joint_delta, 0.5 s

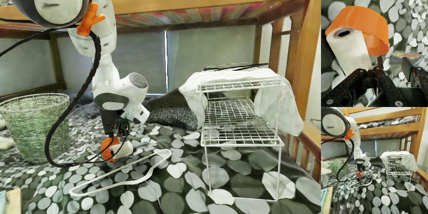R joints -29 41 55 -128 28 163 -6, 497 338 134, -4 66 -75, 12 75 65, 35. Camera 221 -488 492, 50 82 -29, 84 -54 -5

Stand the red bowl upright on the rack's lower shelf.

R561555467527495543501499
